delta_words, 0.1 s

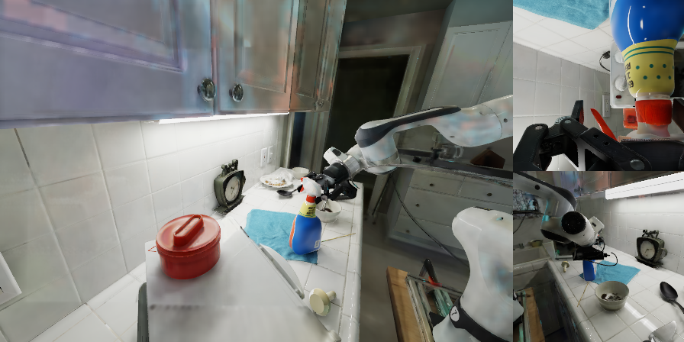R 184 298 595, -80 46 -39, 45 2 -89, 88. Camera 504, 1 34 94, 100 -4 0

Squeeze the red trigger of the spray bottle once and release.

R close 8
